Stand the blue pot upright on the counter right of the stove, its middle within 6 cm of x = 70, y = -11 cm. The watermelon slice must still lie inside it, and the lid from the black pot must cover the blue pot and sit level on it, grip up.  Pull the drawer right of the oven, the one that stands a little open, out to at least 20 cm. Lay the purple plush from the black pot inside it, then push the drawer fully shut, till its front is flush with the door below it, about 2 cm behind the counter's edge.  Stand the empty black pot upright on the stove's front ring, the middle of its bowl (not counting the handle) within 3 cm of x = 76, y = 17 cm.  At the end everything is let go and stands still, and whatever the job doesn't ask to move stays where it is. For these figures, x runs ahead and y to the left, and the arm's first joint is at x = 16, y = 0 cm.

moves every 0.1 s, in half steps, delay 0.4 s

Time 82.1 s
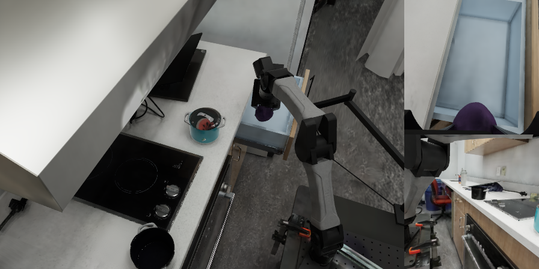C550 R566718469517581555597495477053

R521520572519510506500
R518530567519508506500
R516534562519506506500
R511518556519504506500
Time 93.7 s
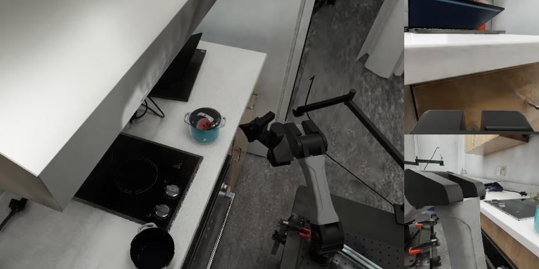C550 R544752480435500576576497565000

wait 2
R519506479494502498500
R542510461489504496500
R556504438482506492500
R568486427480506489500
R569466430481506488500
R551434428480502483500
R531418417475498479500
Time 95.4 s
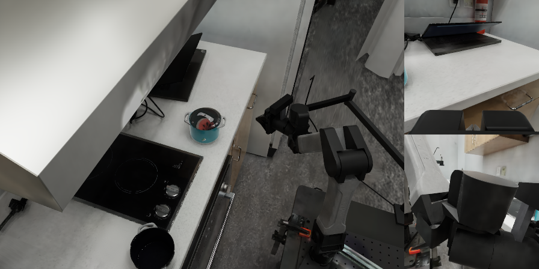C550 R556719458438520576577494564006

R483498398476492482500
R492512426480496485500
R493508430485496487505
R491502430488496486505
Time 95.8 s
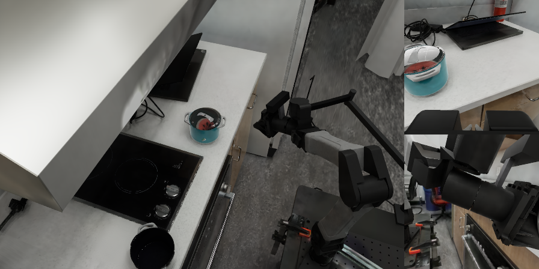C550 R550710439433535566569498572006

R481490416490494486500
R488494433494496487500
R492496434493496489500
R492498432492498487500
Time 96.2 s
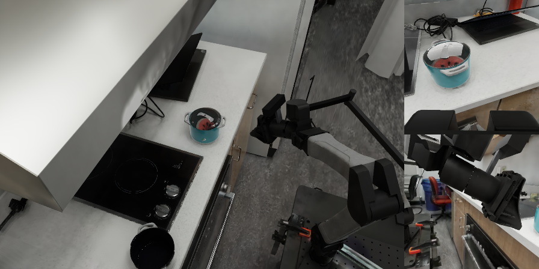C550 R545707428431542559565500576010

R484494419490496486500
R491496436491498489500
R494492439493500489509
R493492437491500489509
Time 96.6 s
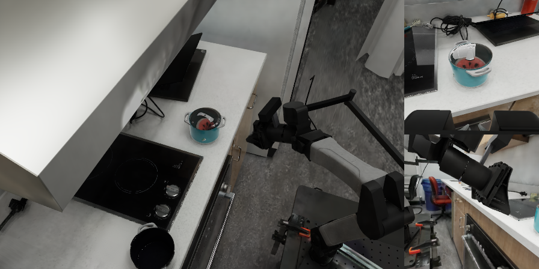C550 R541703418428544554560500580012

R483490421491496489505
R491490438492498491500
R493492443492500491504
R489494442493500489505
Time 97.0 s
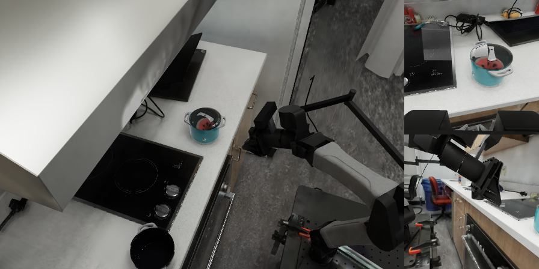C550 R536699407426546549554499584019

R480492426492494487500
R491494444495498490500
R491494451495498490500
R484498446495496490500
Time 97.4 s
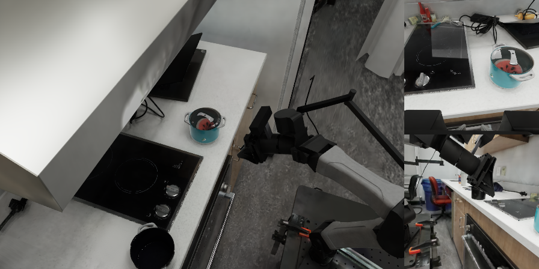C550 R531695397423548543548499588024

R469496433495488490500
R480500452496494492500
R477506461497492491509
R469514460497488491509
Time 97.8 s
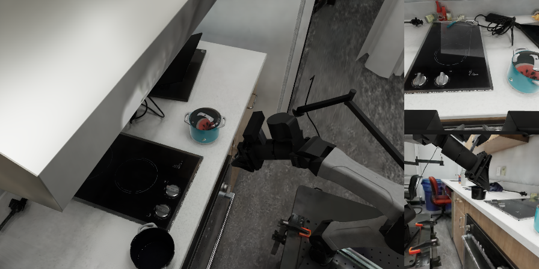C550 R525692387421549536541499591026

R454512447497480491505
R442516446499474491500
R438516453500472494500
R445516463502474494500
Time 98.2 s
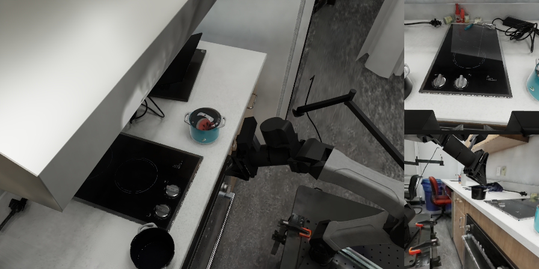C550 R519689377417549527531499595033

R438512463503470499506
R427504458505462504506
R433498461504466506500
R427498458506462506500
